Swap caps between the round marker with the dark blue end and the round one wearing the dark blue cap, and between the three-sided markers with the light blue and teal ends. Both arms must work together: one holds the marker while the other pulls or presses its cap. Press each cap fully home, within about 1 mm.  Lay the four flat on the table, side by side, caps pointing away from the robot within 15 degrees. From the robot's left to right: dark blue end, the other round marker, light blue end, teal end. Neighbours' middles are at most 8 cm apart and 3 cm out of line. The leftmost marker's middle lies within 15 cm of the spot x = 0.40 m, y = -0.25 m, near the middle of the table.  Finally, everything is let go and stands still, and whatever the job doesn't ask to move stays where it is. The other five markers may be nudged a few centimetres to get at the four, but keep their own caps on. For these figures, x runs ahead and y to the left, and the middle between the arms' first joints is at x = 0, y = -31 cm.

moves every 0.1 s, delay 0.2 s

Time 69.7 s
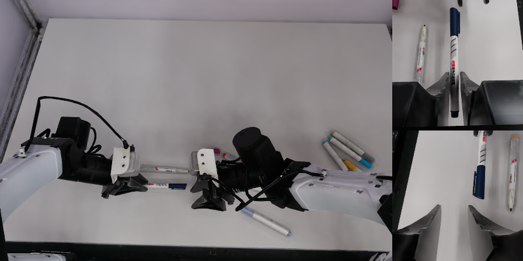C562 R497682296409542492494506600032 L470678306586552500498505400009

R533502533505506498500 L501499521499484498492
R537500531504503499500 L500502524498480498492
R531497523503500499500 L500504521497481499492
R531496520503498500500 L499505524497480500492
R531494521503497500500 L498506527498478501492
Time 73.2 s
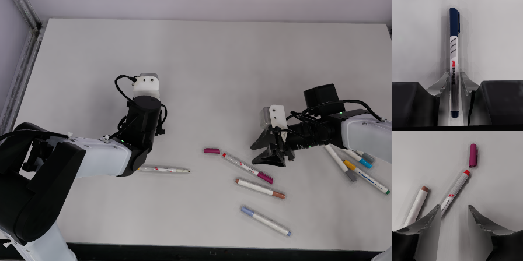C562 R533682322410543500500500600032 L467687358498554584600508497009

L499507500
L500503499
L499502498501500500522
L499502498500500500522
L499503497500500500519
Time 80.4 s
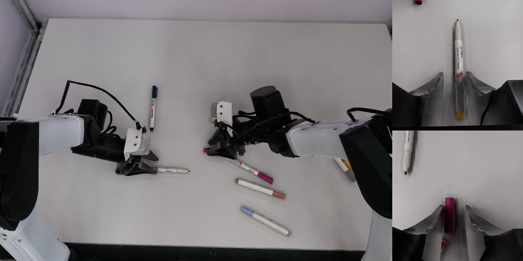C562 R507693331410543507508499600024 L474688322587549496491507401024

R502506493 L498507494
R502505494499500499493 L499505496498499501494
R501504495499500499493 L499503498499500501494
R502504495498500499495 L499502500500500501495
R502504496 L499502499
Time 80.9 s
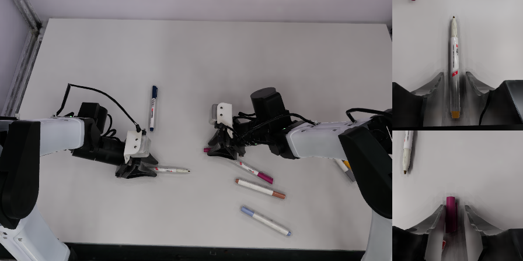C562 R507693331410543508508499600020 L474690321587549495492505400021

R502504496 L499502499
R502504496 L499502498
R502503496498500499482 L499502499499500501481
R502503496498500499482 L499502498499500501481
R502503497498500499488 L499502498499500501489
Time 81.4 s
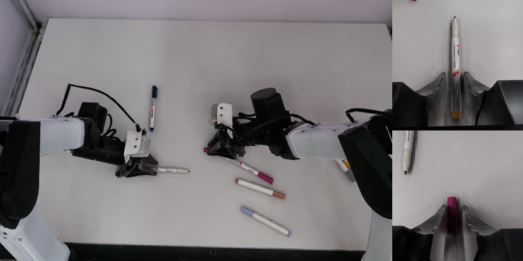C562 R506693331410542508508499600015 L474690321587549496492506400015

R502504497498500499488 L499502498499500501491
R502503497498500499488 L499502499499500501491
R502503497 L499502498499500501491
R502503497 L499502499
R502503497 L499502499
R502492497 L499502499
R502481497 L499502499
R501481498 L499501499
R500482501 L499501499
R497482507504500502490 L499501499
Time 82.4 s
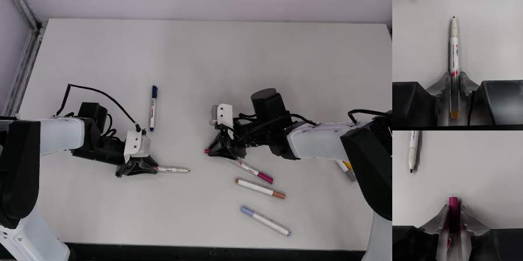C562 R508693329411545506508502600012 L474690321587549496492505400009

R495482510506500503490 L499501499
R493483501506500503490 L499501499
R492483492507500504490
R491484481507501504490
R490485478507501504490
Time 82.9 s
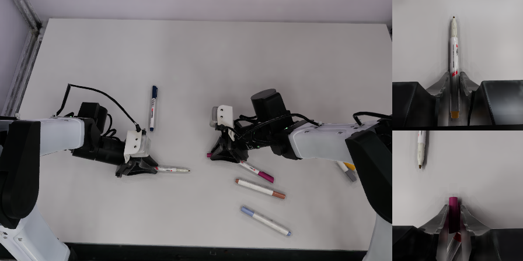C562 R509693326412547504508506599012 L474690321587549496492505400009

R489485487507502505490
R489487494507502505490
R490488499508503506490
R491489503507502505490
R491491505506501505490
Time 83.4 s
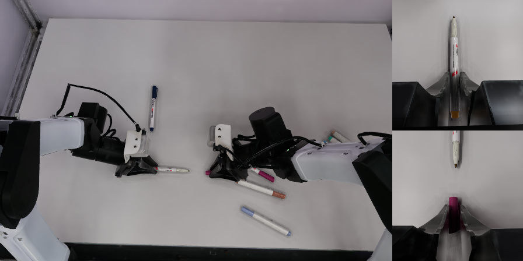C562 R507693315412548504508506600012 L474690321587549495492505400009

R492494508505501504490
R490496510505501504490
R488498510505501504490
R488498510505501504490
R487498510505501504490
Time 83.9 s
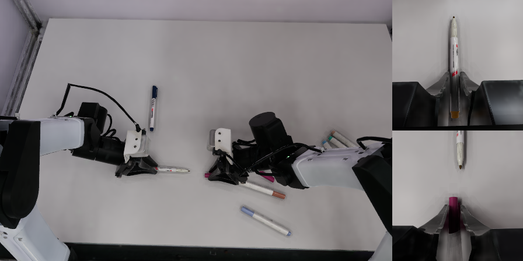C562 R507693313412547506509504600012 L474690321587549495492505400009

R486498510505501504490
R484498510505501503490
R483498511504500503490
R486498511504501503490
R489498512503501502490
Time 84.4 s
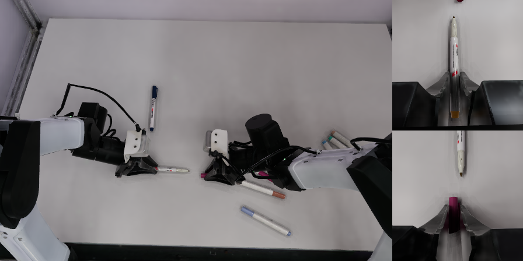C562 R504693313411546506509503600012 L474690321587549495492505400009

R491498511503501502490
R492498511503501502490
R492498511503501502490
R492498511503501502490
R493498510503501502490
